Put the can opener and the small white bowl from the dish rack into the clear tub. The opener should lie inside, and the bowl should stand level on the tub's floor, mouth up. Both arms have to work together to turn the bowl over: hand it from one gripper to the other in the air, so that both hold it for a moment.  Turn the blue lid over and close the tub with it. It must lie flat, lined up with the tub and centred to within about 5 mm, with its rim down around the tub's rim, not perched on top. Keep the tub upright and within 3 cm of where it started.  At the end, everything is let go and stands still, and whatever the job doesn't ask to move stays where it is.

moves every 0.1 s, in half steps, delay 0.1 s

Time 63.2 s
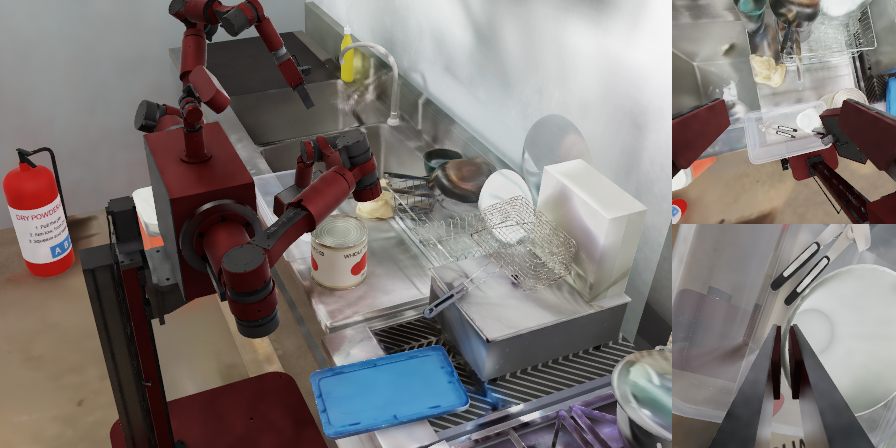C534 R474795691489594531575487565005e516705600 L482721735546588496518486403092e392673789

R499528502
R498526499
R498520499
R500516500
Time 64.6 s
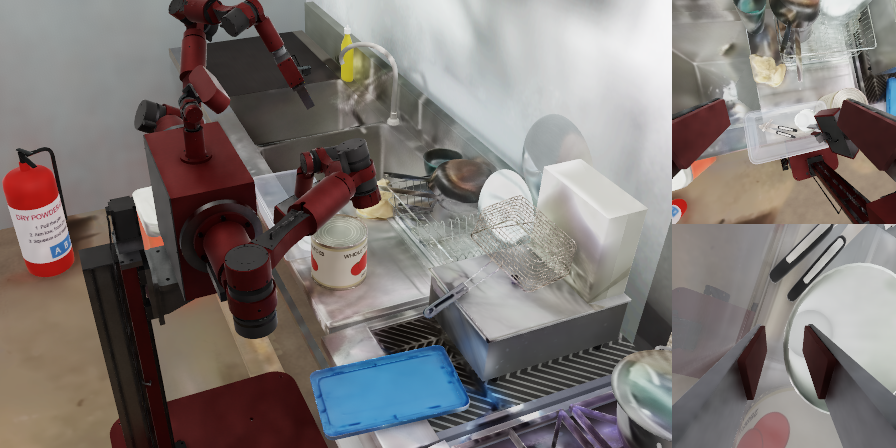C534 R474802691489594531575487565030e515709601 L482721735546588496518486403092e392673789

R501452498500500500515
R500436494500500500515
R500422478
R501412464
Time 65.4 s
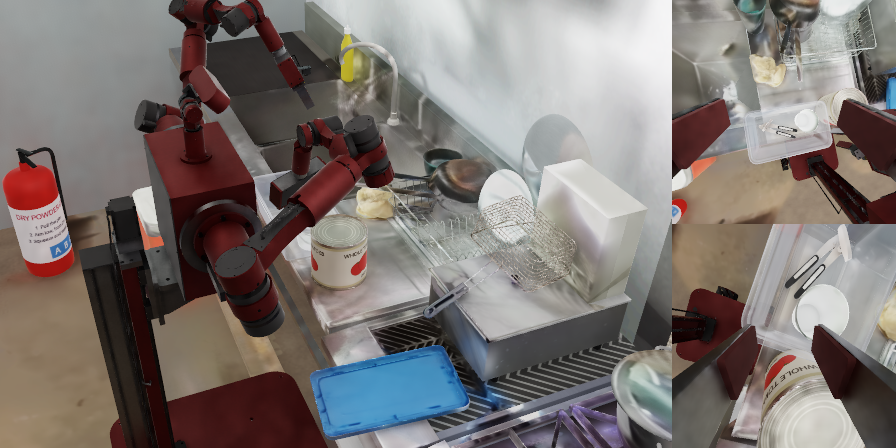C534 R473775677488594531575488565045e522688589 L482721735546588496518486403092e392673789

R508442415
R506440414
R509438413
R510438416
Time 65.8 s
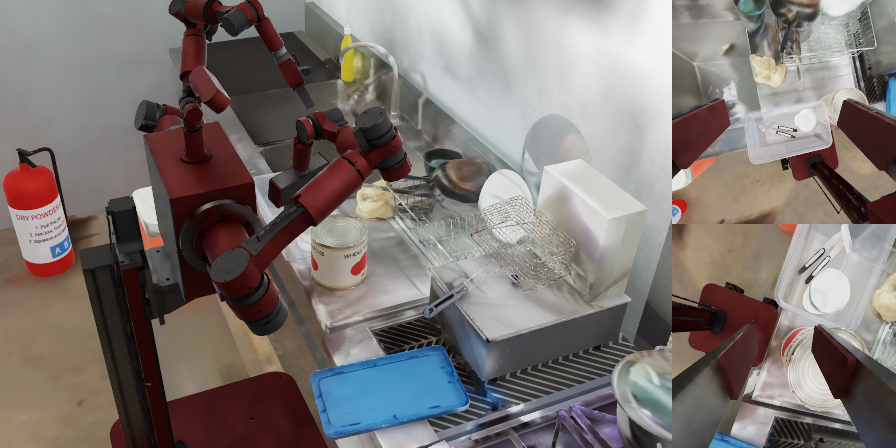C534 R474762659488594531575488565045e528676575 L482721735546588496518486403092e392673789

R507454438
R505466455
R503484477
R500496494
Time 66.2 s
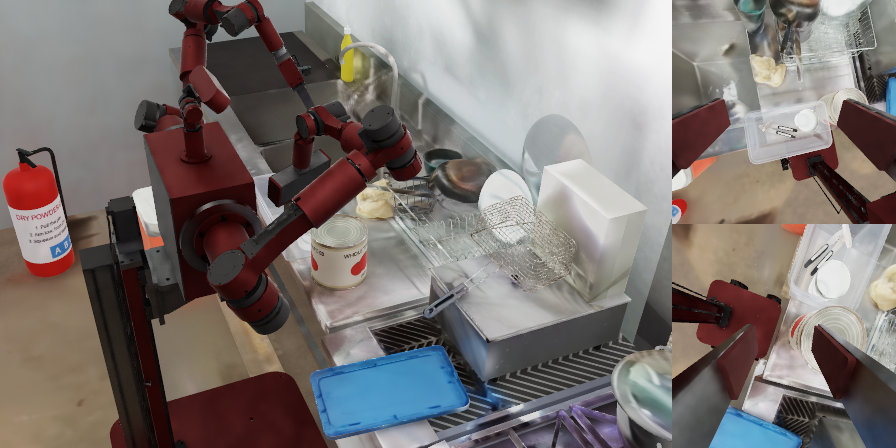C534 R475753646488594531575488565045e531669563 L482721735546588496518486403092e392673789

hold
hold
R509500495e505500493
R530500478498504499500e517502472
R560500453496506499500e531506444
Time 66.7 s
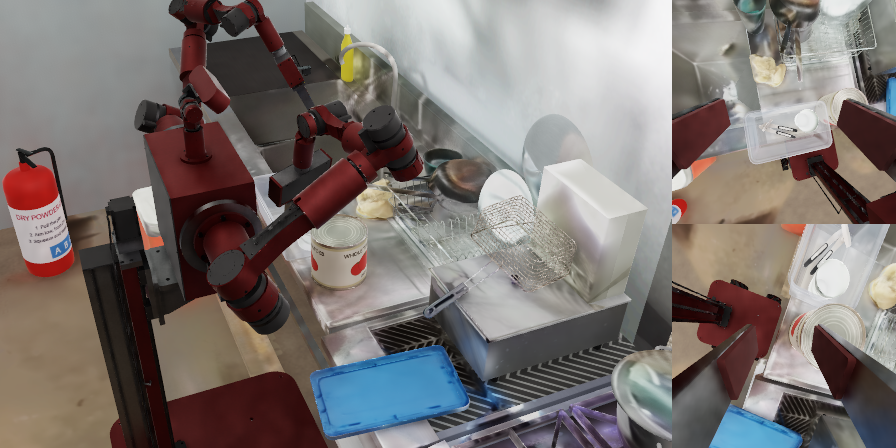C534 R477753645489594531575488565045e532669560 L482721735546588496518486403092e392673789

R585504428494510500500e545510415
R601508404494512500500e550518391
R608514381491514501500e551526367
R606522359488516502500e543532349
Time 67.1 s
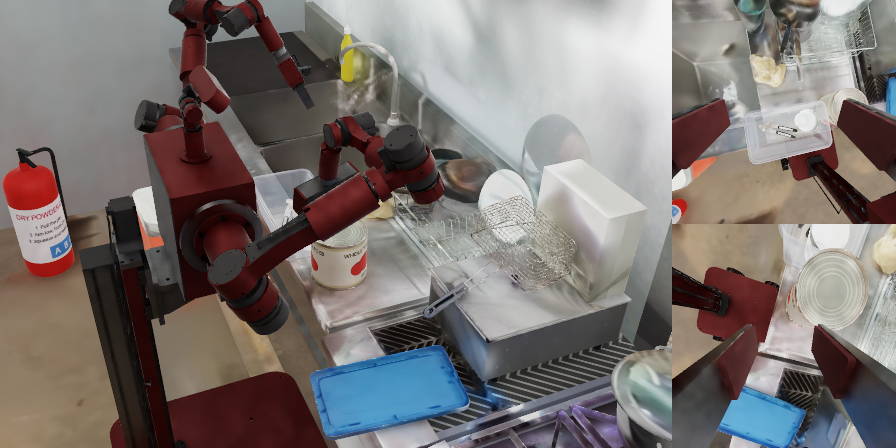C534 R495754628492596528580490560045e540671541 L482721735546588496518486403092e392673789

R594530339488516504500e531540336
R576536332487516506500e516548330
R556544322486516509500e501556326
R534544324487516512500e482558329
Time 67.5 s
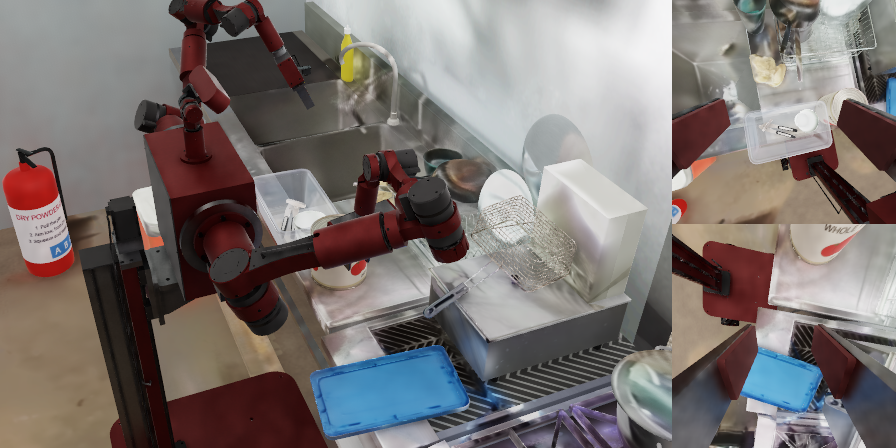C534 R514761594492598519586498551045e546680507 L482721735546588496518486403092e392673789

R509544331487514512500e466558342
R490544341487514512500e453558352
R474540360489512513500e446552371
R466534381493510512500e442546391
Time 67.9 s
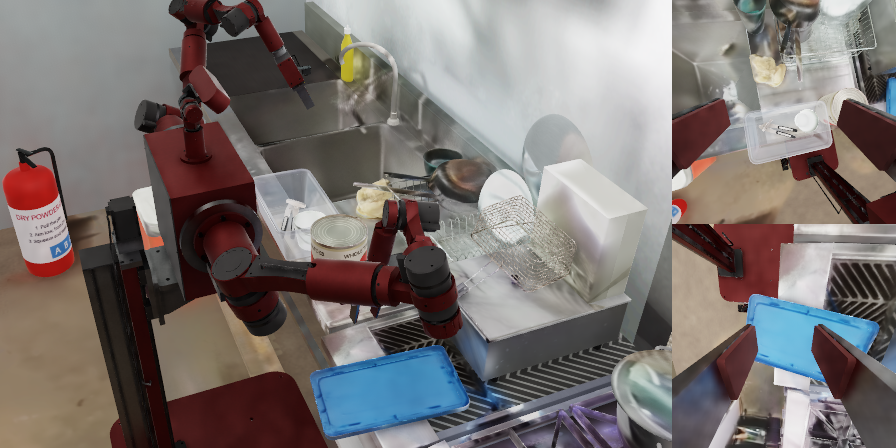C534 R515771558484598510590510542045e539692476 L482721735546588496518486403092e392673789

R465526409494508510500e446538414
R470520434494506509500e459528441
R481512462498502506500e475516466
R493504486e489506485
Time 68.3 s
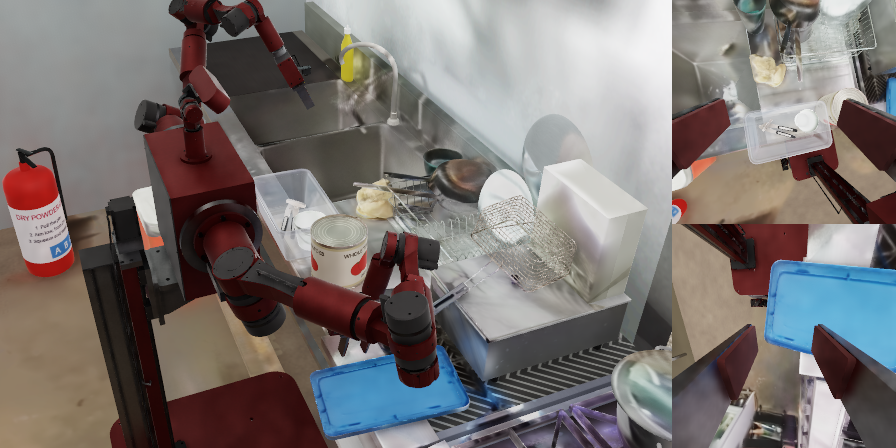C534 R508776541478597506591518537045e530699459 L482721735546588496518486403092e392673789

hold
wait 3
R501500498500502500500e497500497
R504498495502506501500e490504487
R510496491504512501500e477508476
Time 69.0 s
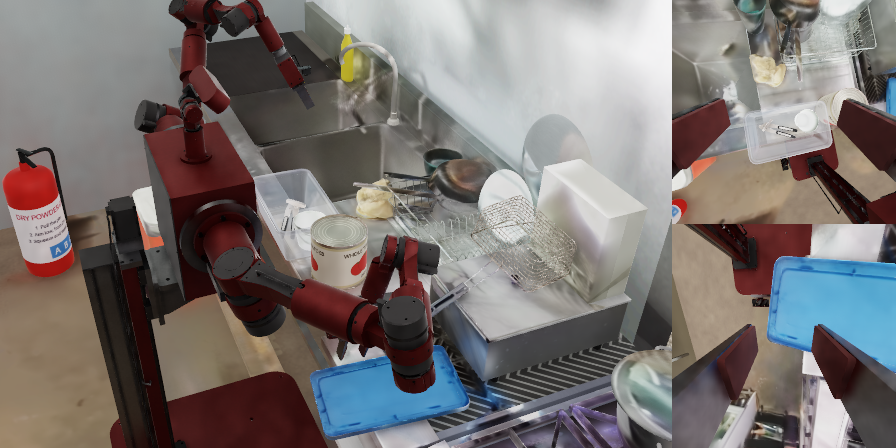C534 R508776539477597507591519536045e528700457 L482721735546588496518486403092e392673789

R515496484504518501500e467510465
R518496481506522502500e455514456
R522496477509526504500e443520447
R525494469511532504500e428528439
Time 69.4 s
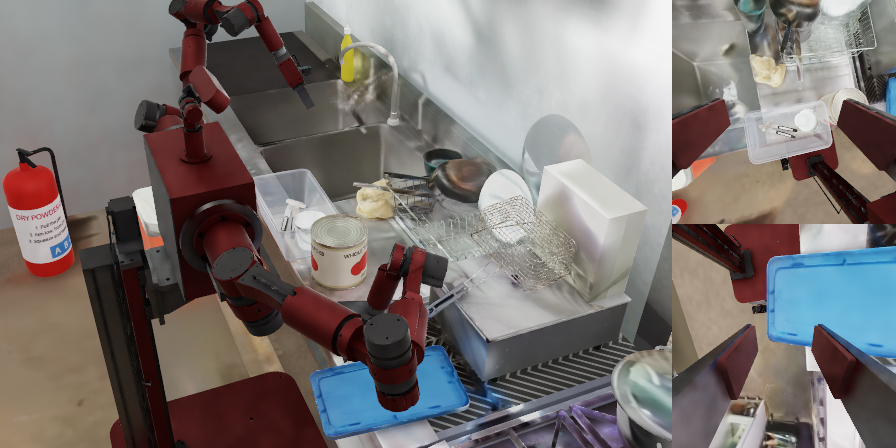C534 R511776536477596513595519524045e520703449 L482721735546588496518486403092e392673789

R527494465513536505500e417534439
R524496460515538506500e404540438
R523498453517542507500e394546443
R521500448519546507500e380556446
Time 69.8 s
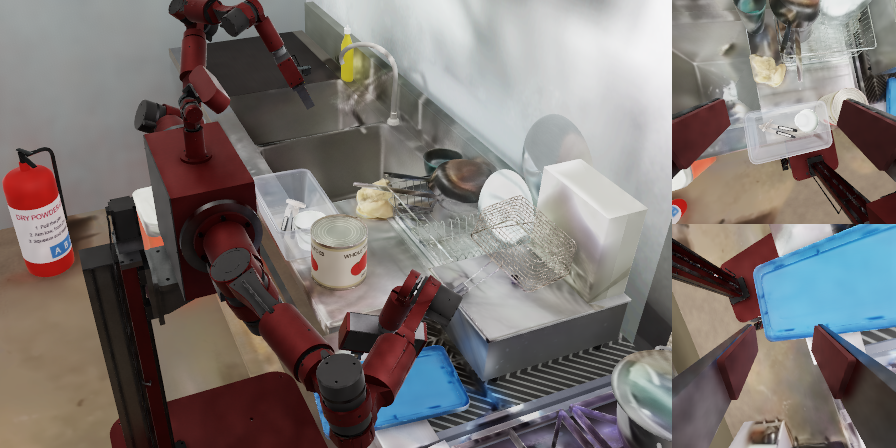C534 R516775528479593529598522501045e501711436 L482721735546588496518486403092e392673789

R518502445522548509500e371562455
R513508441524548510500e361570464
R507510440527550509500e356580479
R498516439530552510500e350586494
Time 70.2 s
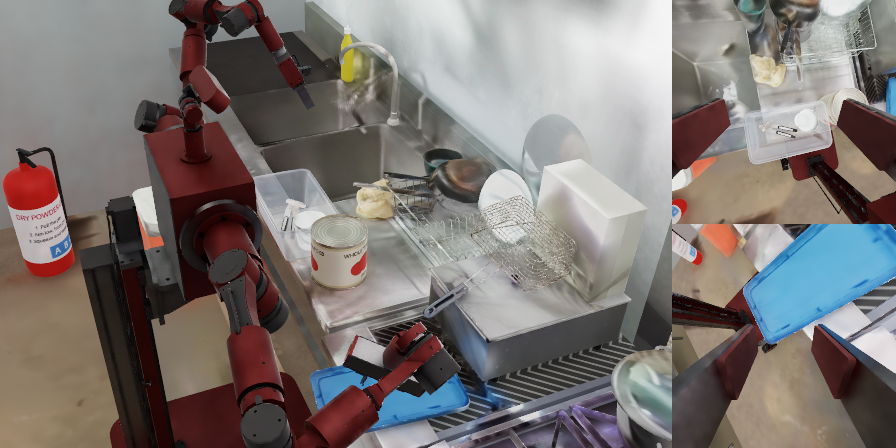C534 R520776516487585550591531472045e473724428 L482721735546588496518486403092e392673789

R491524441532552511500e347590512
R485528445534550511500e353590530
R478534448537552510500e350594548
R470542456539552511500e353596566
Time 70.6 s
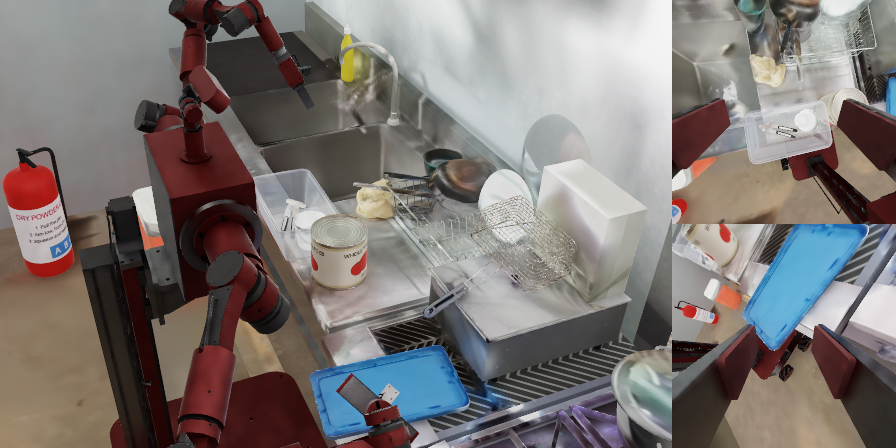C534 R518781504504570571573547450045e442743431 L482720735546588496518486403092e392673789

R465548464539550509500e363594583
R461552474539548509500e375586597
R455556484543548511500e384582613
R452558496543546511500e394576626
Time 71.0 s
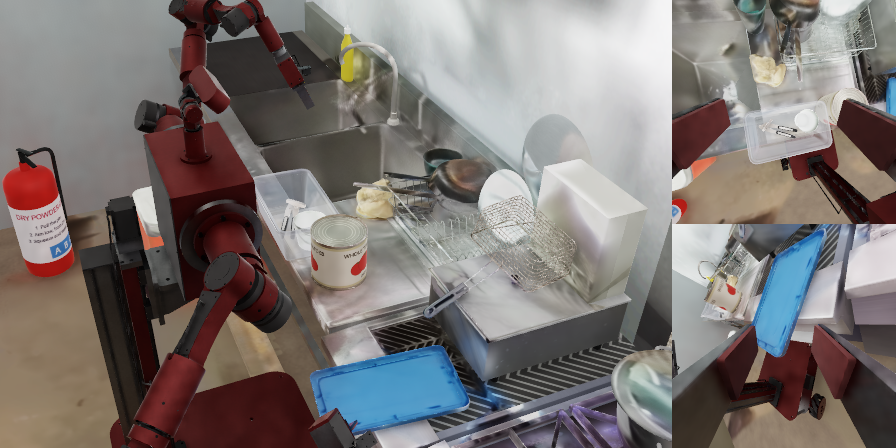C534 R510791497528548583548568445045e414762449 L482720735546588496518486403092e392673789

R451560509541544510500e407568635
R451558521542542508500e420558640
R453556533542540508500e431548645
R456554541540538507500e445538644
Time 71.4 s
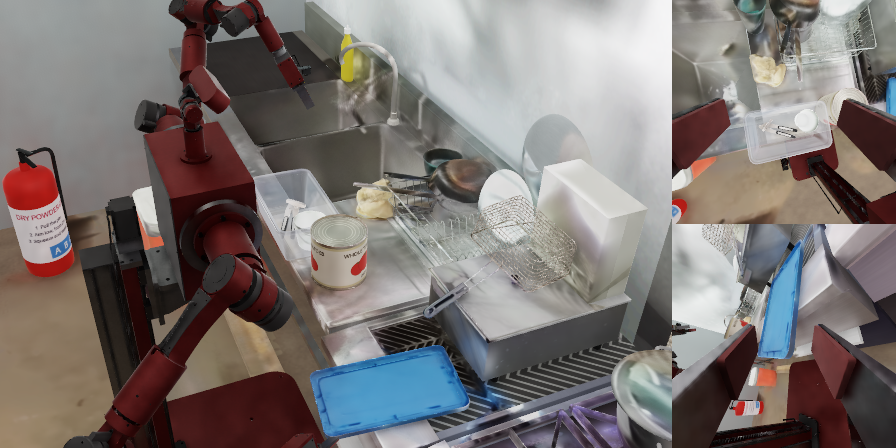C534 R500803499552525582527586456045e395775477 L482720735546588496518486403092e392673789

R459550548538536507500e455528639
R464544552536532506500e468518629
R470538555535528505500e477512622
R473534558532526506500e485506614
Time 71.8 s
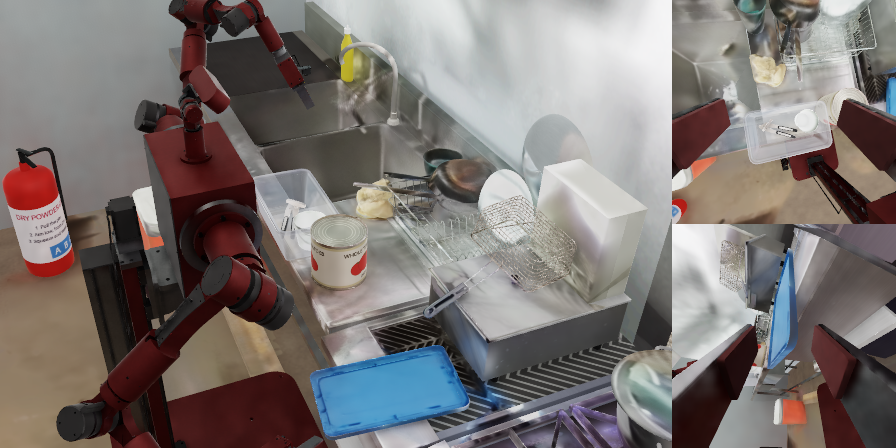C534 R491814509570507571514596477045e386780505 L482720735546588496518486403092e392673789

R476526555528522505500e490498601
R481522553525520503500e494496590
R486516546520516504500e496494574
R490512537518512503500e499494558
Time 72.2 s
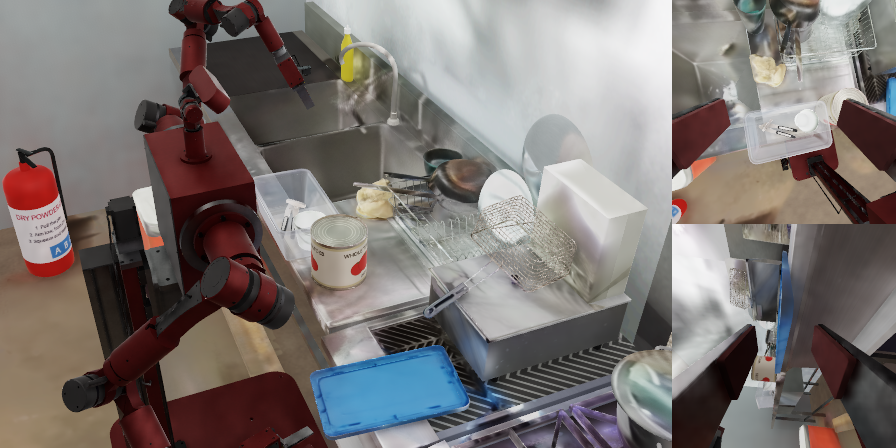C534 R486819520581496559509599494045e384781525 L482720735546588496518486403092e392673789

R494508526512510503500e501496541
R497504518506506502500e500496526
R499502508e501500509
hold
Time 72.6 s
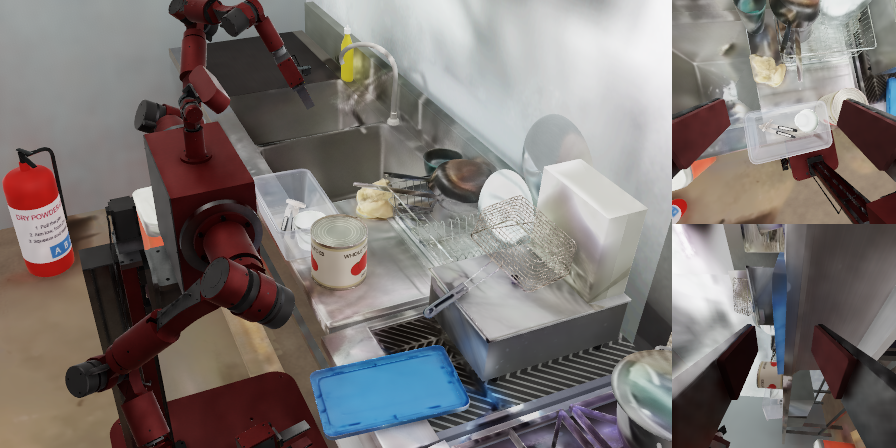C534 R485820525584493554507600501045e384780533 L482720735546588496518486403092e392673789

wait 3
R510496506503500499495
R522494511503500499495
R514496508
R513498510
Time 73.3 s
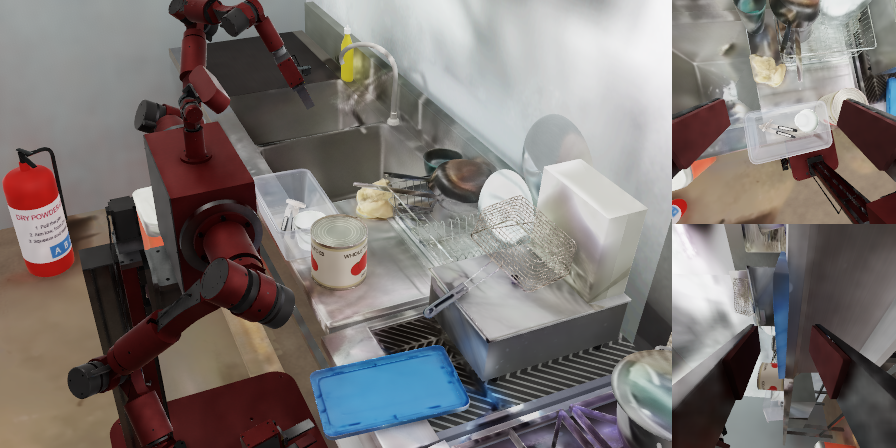C534 R487820526584492554508600502041e384780534 L482720735546588496518486403092e392673789

R521496513
R523496513
R525496514
R525496514
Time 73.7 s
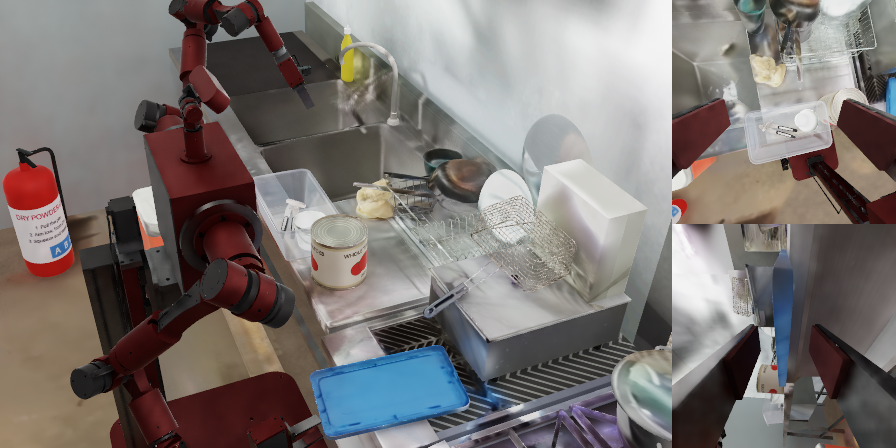C534 R492819529584493554508600502041e385781535 L482720735546588496518486403092e392673789

R523496513
R522498515
R513498510
R506500502500500500460
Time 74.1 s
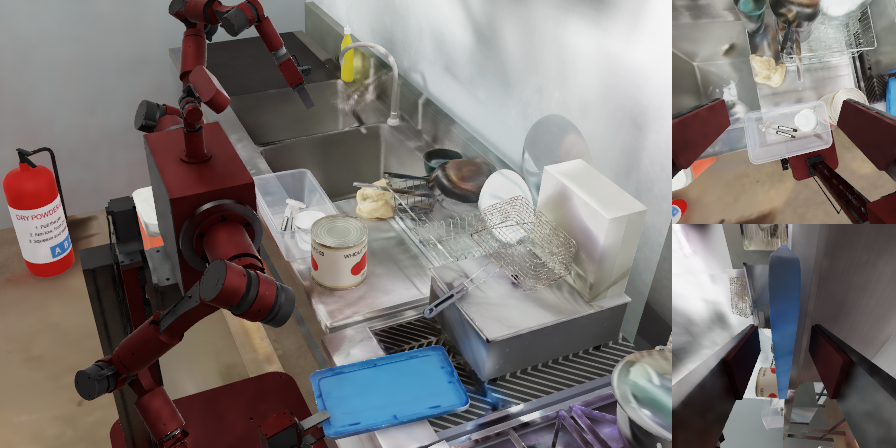C534 R496818532584492554508600502041e387783537 L482720735546588496518486403092e392673789

R502500501500500500460
R500500500500500500484
R500500500500500500490
R500500500500500500490
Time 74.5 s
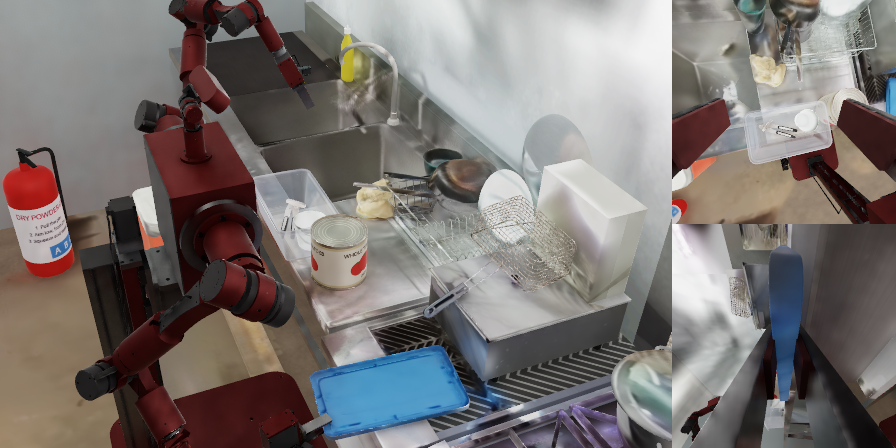C534 R497819532584493554507600502011e386782537 L482720735546588496518486403092e392673789

R500500500500500500490
R496486494
R489470489
R483448478
R479432466
R478422452
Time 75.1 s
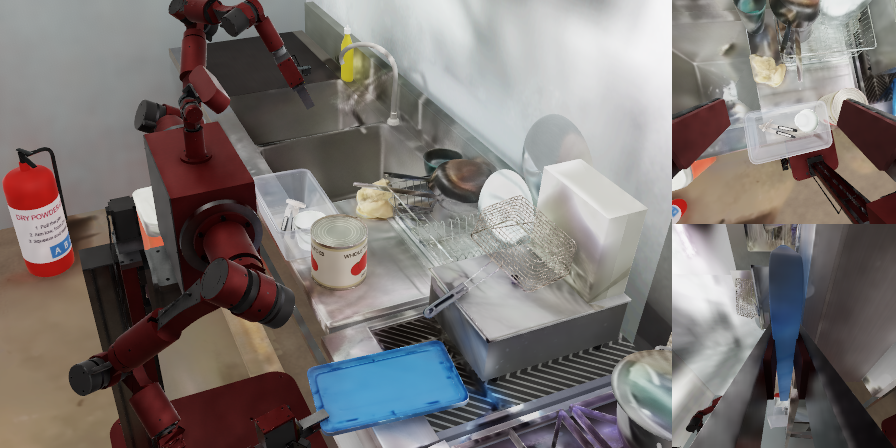C534 R494810528584493554507600502011e383779536 L482720735546588496518486403092e392673789

R478414442
R484406448
R490404461
R493398480
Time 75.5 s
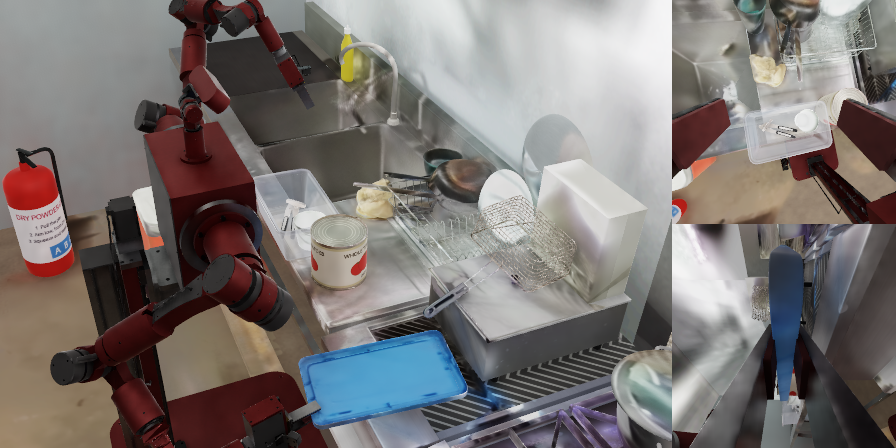C534 R491791518584492553507600503011e377771530 L482720735546588496518486403092e392673789

R496390494
R498412499
R499436497
R499468497
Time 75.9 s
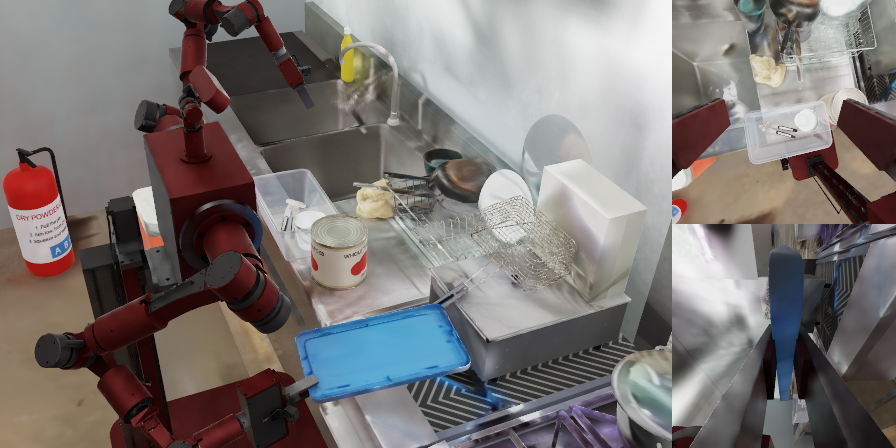C534 R490771516584492554508600502011e372762528 L482720735546588496518486403092e392673789

R500492500
hold
hold
R502502505e501504498
R512508520500496496490e505514498
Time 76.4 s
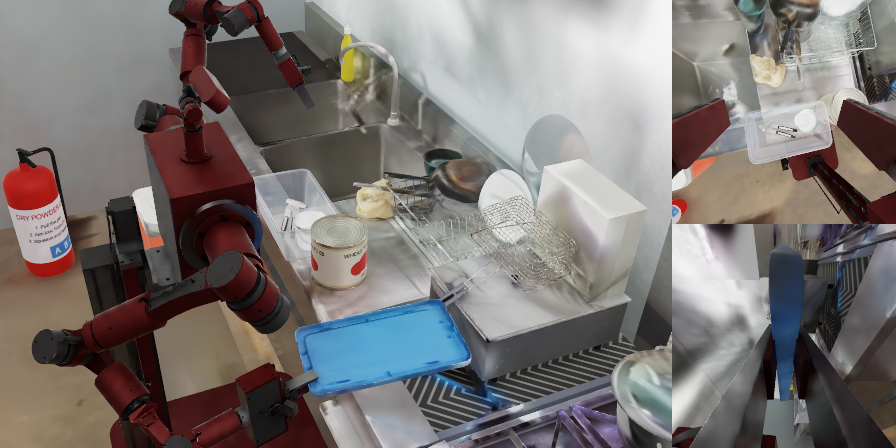C534 R490769516584493554508600502011e372761527 L482720735546588496518486403092e392673789

R526512538497492490490e514532493
R537514558495490485490e522546494
R547514581496488479490e530560495
R556510602493484474490e539570494
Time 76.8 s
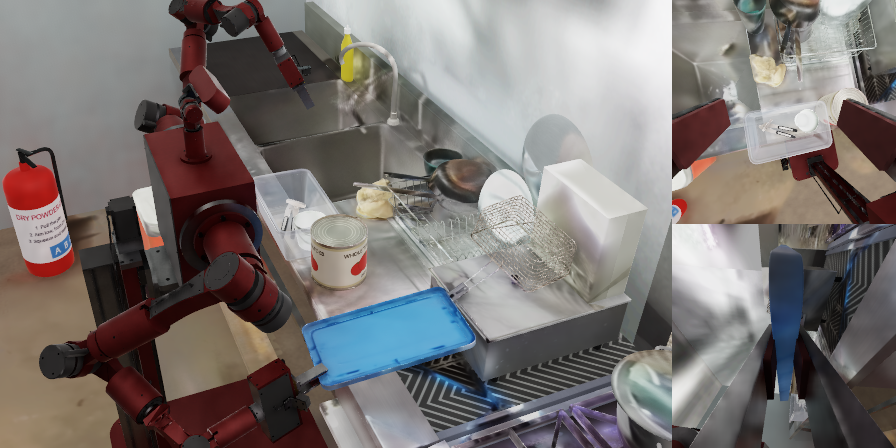C534 R496772526580487559516599500011e376768527 L482720735546588496518486403092e392673789

R559502622489480468490e550580492
R558490641488478461490e561586492
R552476656484478455490e571590494
R540460671482478448490e581590498
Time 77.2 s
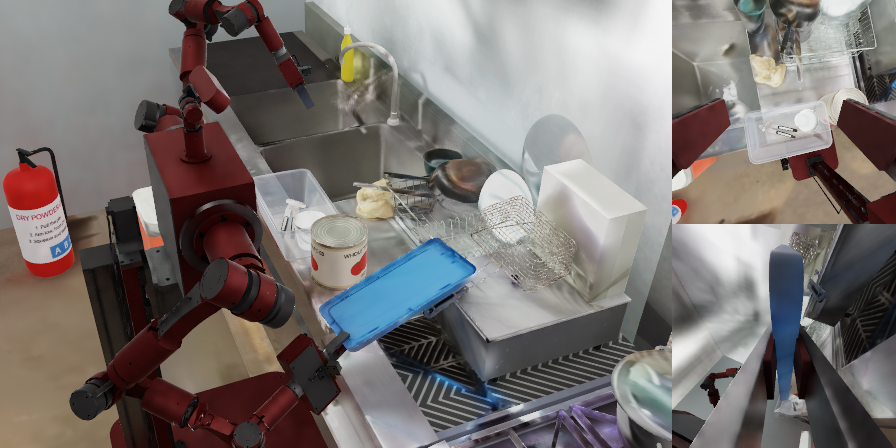C534 R508771554565474571541591495011e387784526 L482720735546588496518486403092e392673789

R522448677479478440490e593590498
R504438680475480434490e604586498
R483432678475482428490e613582498
R460434671474484419490e623576499
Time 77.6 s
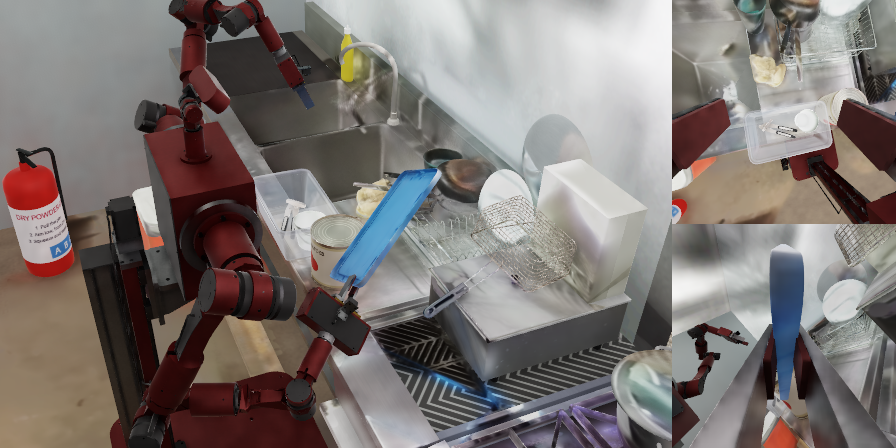C534 R511760592538464585579561491011e407803525 L482720735546588496518486403092e392673789

R441440659476488415490e631566501
R426450647477490411490e636556498
R418466631479494408490e643546499
R414482612482496405490e643534499
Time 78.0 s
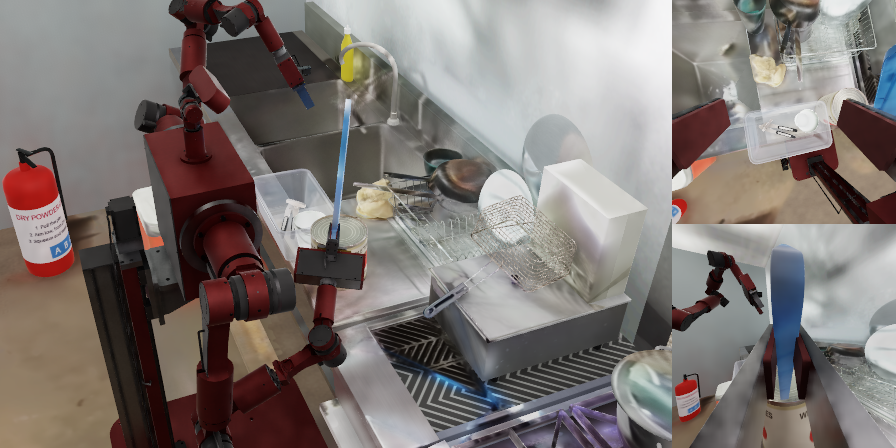C534 R498749625507466594600498492011e435816525 L482720735546588496518486403092e392673789

R414500597486496406490e640522500
R421514580489498409490e636510498
R429528564492500413490e628502497
R439538551493500420490e617494497
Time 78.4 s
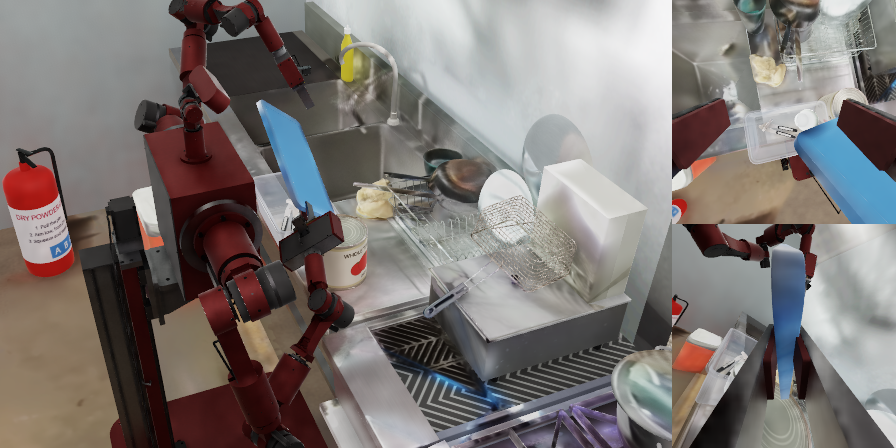C534 R480750645485479597575434497011e463820525 L482720735546588496518486403092e392673789

R451540541495498425490e610488499
R464540531497498432490e597484500
R476538523499500444490e579482497
R486532514500500457490e560484496
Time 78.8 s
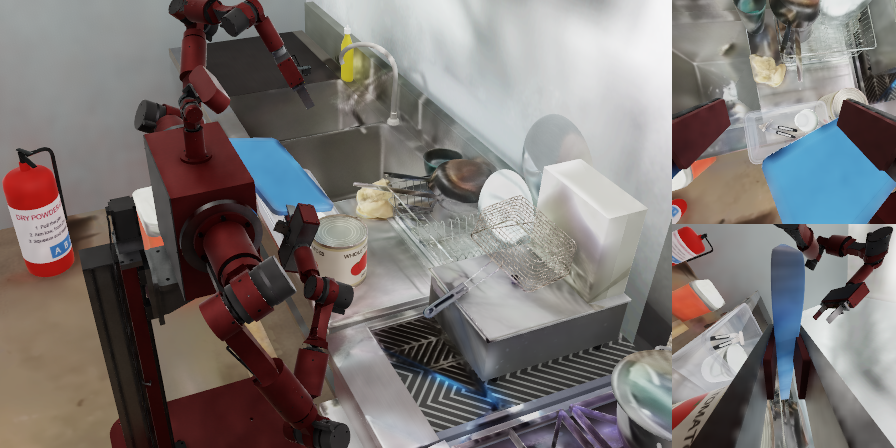C534 R470759653477493597530405500011e484817524 L482720735546588496518486403092e392673789

R490524509500498468490e544486498
R496514505499500480490e526492500
R499504502500500494490e511496500
hold
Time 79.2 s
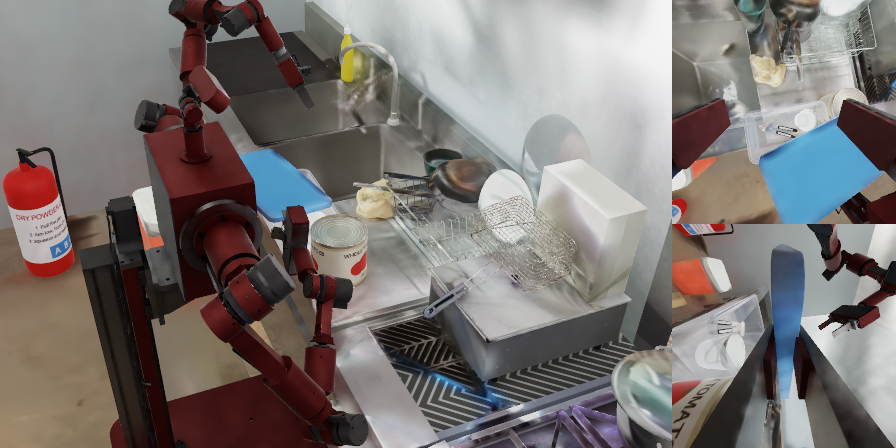C534 R469763655476498597510400501011e493815524 L482720735546588496518486403092e392673789

hold
hold
hold
R508506518501506498490e480506513
R521522562504518495490e432518542
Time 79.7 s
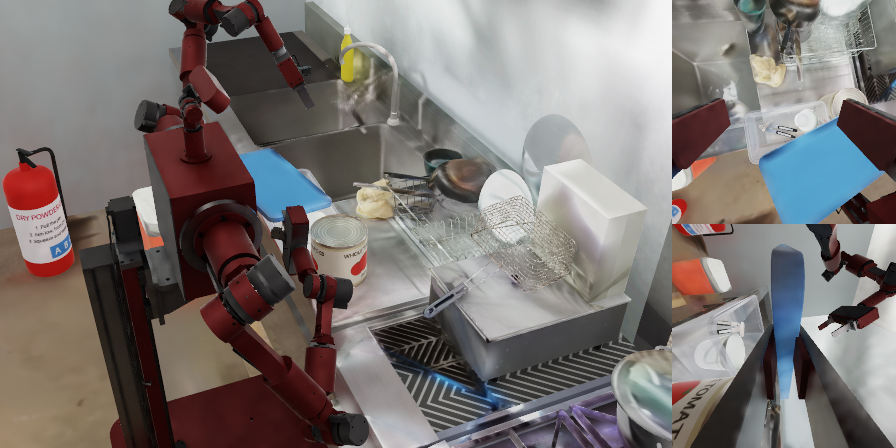C534 R469763656476498597509400500011e490816525 L482720735546588496518486403092e392673789

R525544605503528493490e381526571
R517562619499532491490e357518583
R498564609496528490490e360504576
R487544570494516493490e404496552
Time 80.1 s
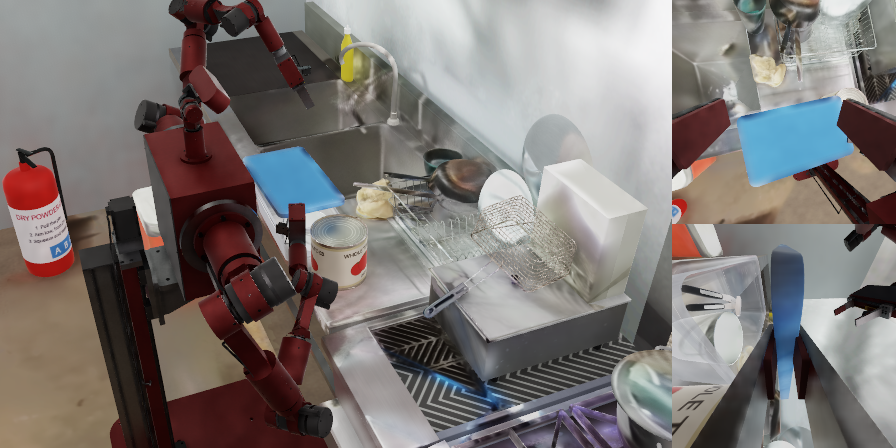C534 R474775676497499600501400499011e471819537 L482720735546588496518486403092e392673789

R494516526497506497490e464496520
R498500506
hold
hold
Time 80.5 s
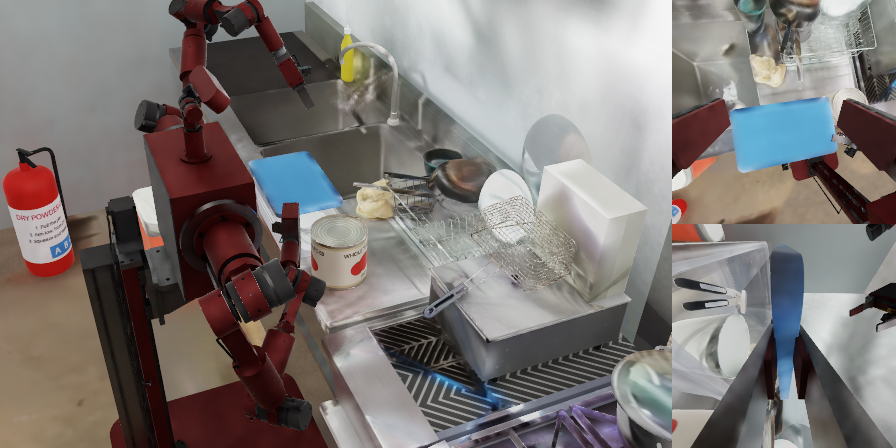C534 R472778683501501600499400501011e460819542 L482720735546588496518486403092e392673789

hold
R500504496
R499508491
R501508492497498501490
R500508494
R500506494
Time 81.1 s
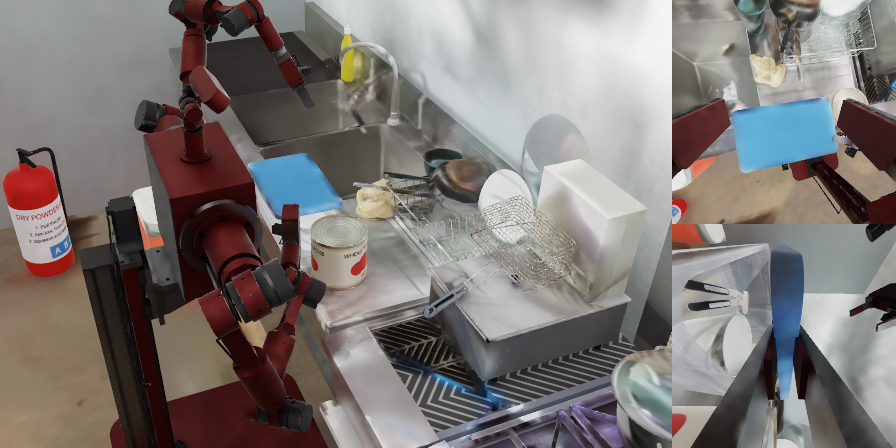C534 R472779681501502600499400502011e460819541 L482720735546588496518486403092e392673789

R500506494
R500504496
R500504496498500499490
R501504496
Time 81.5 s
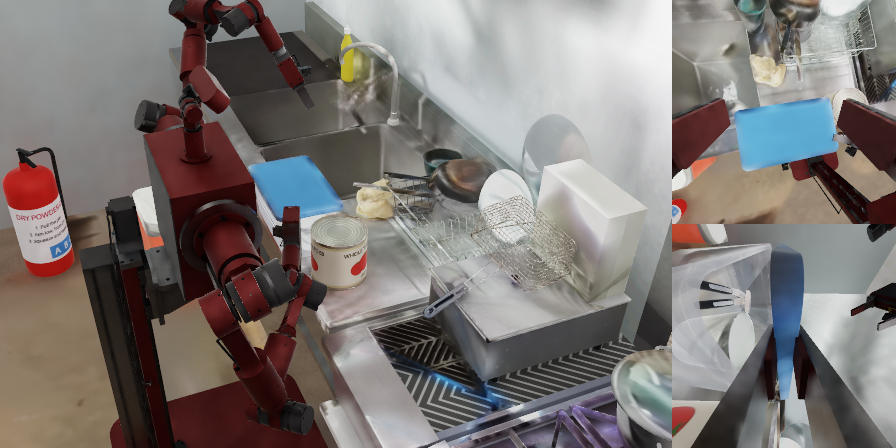C534 R473780680501502600499400502011e461819540 L482720735546588496518486403092e392673789

R499504497
R499504497
R500504496497500501490
R501504496
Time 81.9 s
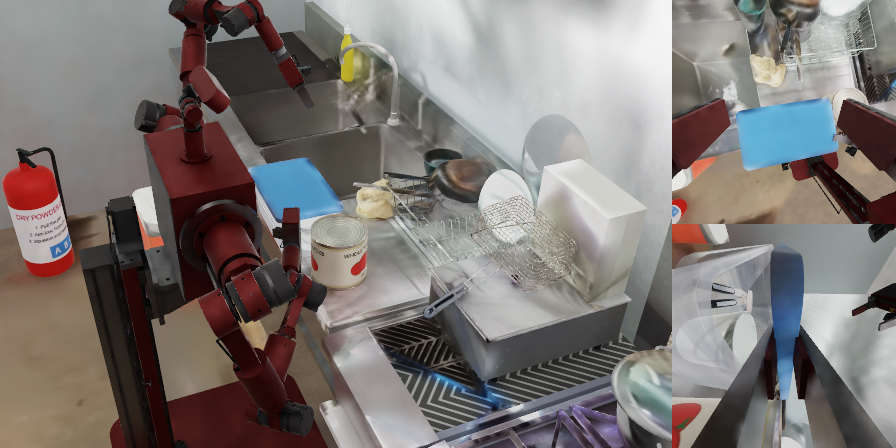C534 R472781680501503600499400503011e461819539 L482720735546588496518486403092e392673789

R501504498
R501504498
R501504496
R500504496
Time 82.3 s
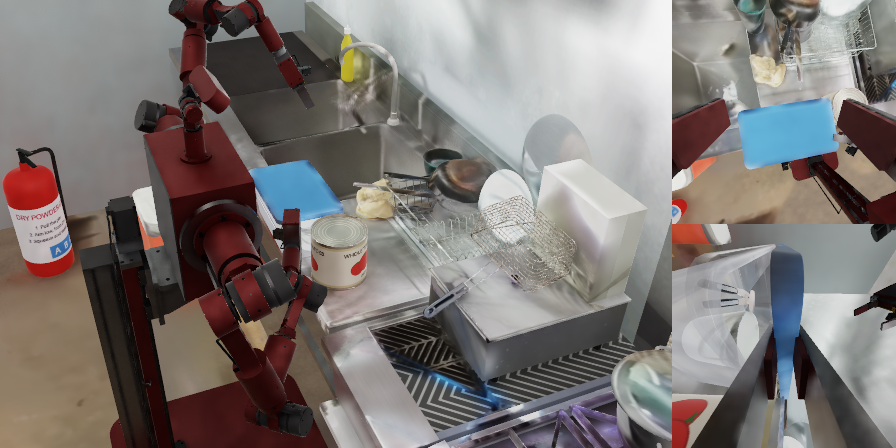C534 R473782679501504600499400504011e461819538 L482720735546588496518486403092e392673789

R500504496
R499502497498500499490
R501502498
hold
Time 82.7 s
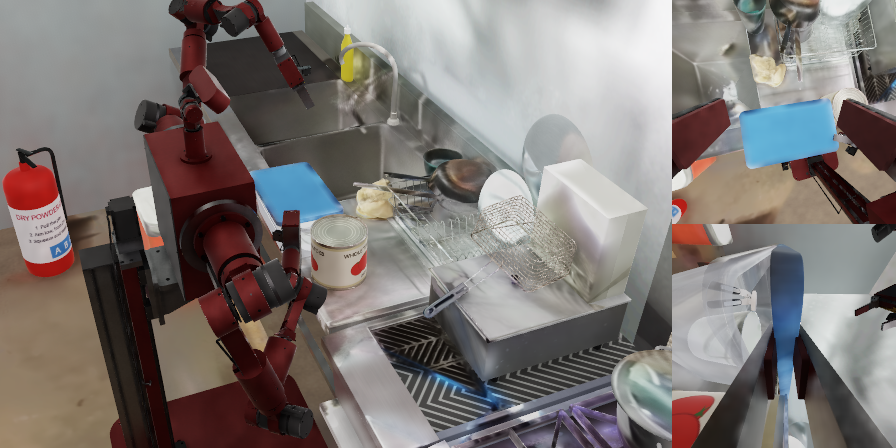C534 R473783678501505600499400505011e461820537 L482720735546588496518486403092e392673789

hold
hold
hold
R500500500499500502514
R500500500499500502512
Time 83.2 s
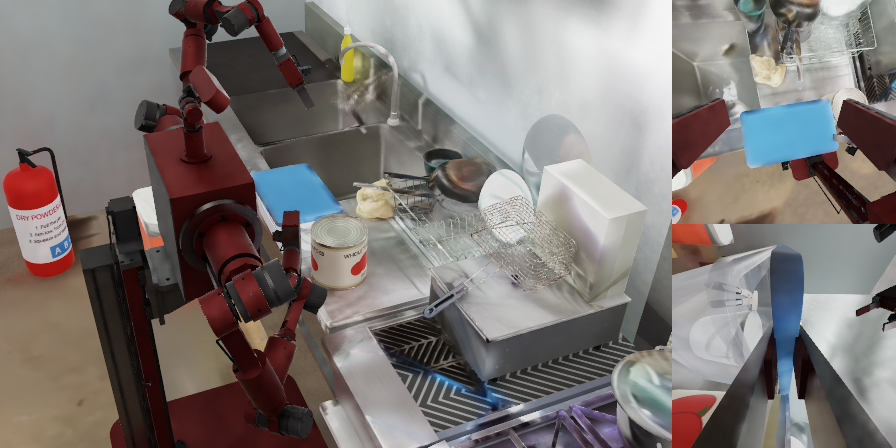C534 R473783678501505600499400505015e461820537 L482720735546588496518486403092e392673789

hold
hold
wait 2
R501500498493500497500
R501500498483500493500
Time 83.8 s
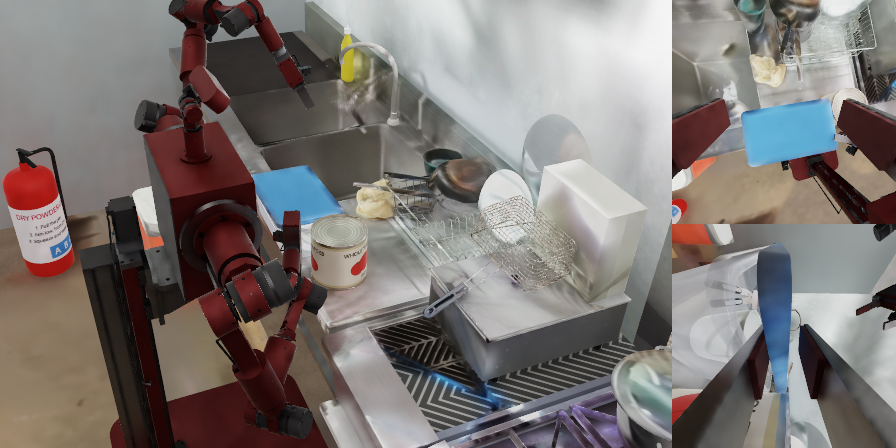C534 R473783678501506600499400506023e460819538 L482720735546588496518486403092e392673789

R501496496476500490500
R500496494468500489500
R503490486479500494522
R506488479493500497522
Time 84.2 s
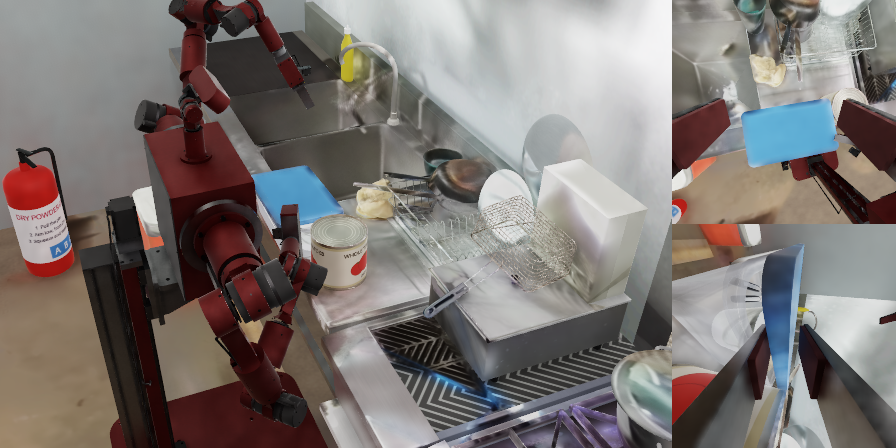C534 R473783676501524597493403524031e458818547 L482720735546588496518486403092e392673789

R508494475494500498505
R509492473
R508492475496500499500
R504498484
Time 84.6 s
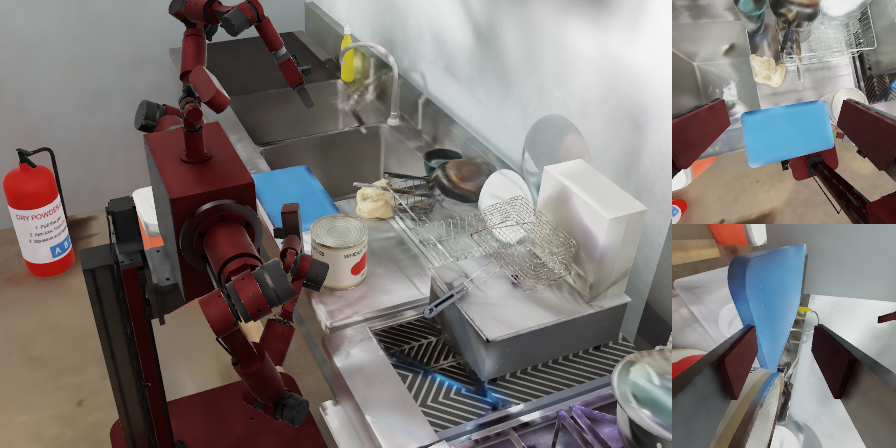C534 R474781671502528596491404528045e459817547 L482720735546588496518486403092e392673789

R498466461509500504500
R496436429519500506500
R494444435519500506500
R495458453515500506500
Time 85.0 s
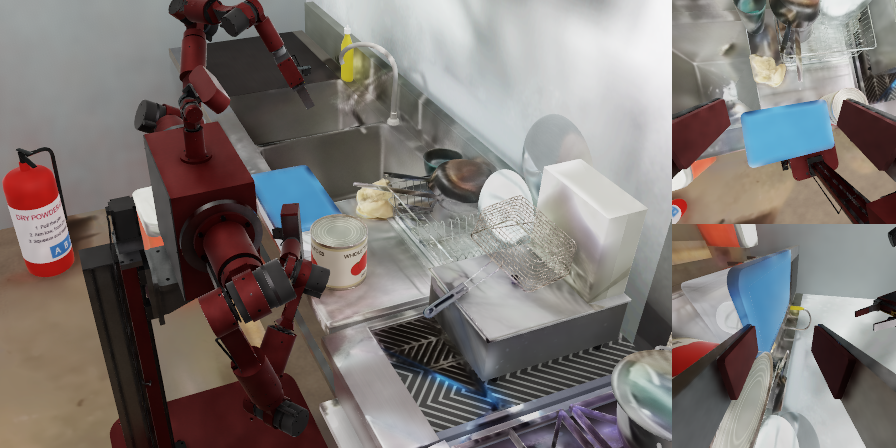C534 R474772661501520598493402520045e459818542 L482720735546588496518486403092e392673789

R499480476507500503500
R500496494
hold
hold
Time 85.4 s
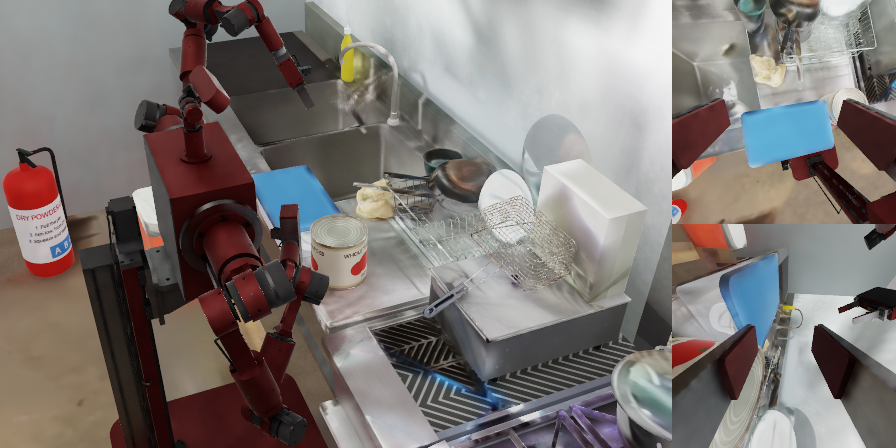C534 R474768657501515599495401515045e459819538 L482720735546588496518486403092e392673789

hold
hold
hold
hold
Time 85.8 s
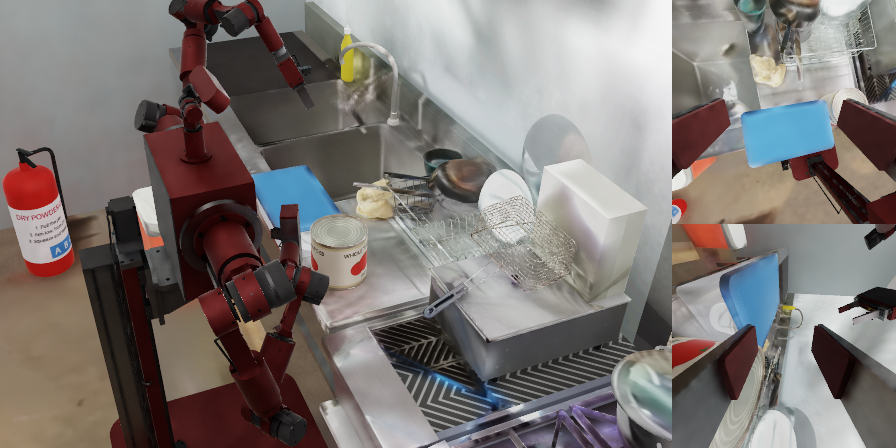C534 R474768657501515599495401515045e459819538 L482720735546588496518486403092e392673789

hold
hold
hold
hold
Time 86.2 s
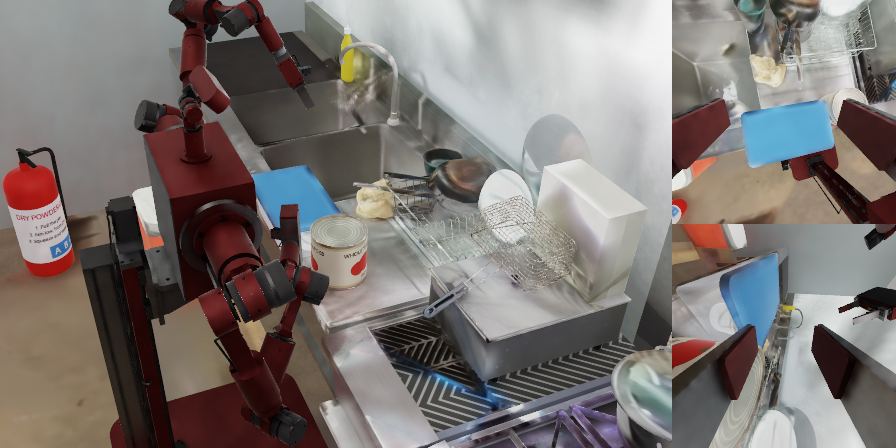C534 R474768657501515599495401515045e459819538 L482720735546588496518486403092e392673789

hold
hold
hold
hold
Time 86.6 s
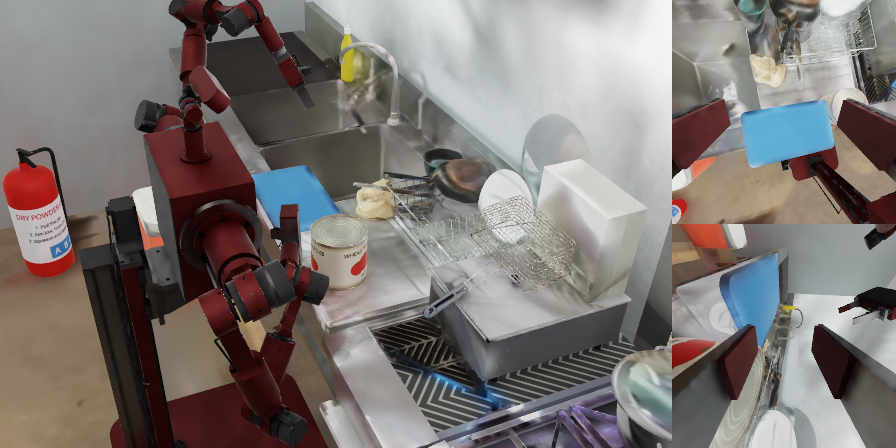C534 R474768657501515599495401515045e459819538 L482720735546588496518486403092e392673789

done
